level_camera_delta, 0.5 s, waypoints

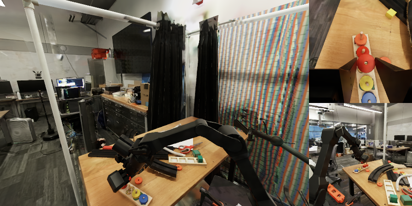R -131 445 456, -41 83 37, 67 0 75, 34. Camera 524, -1 24 97, 100 2 0

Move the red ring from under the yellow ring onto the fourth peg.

R474503518500500500497
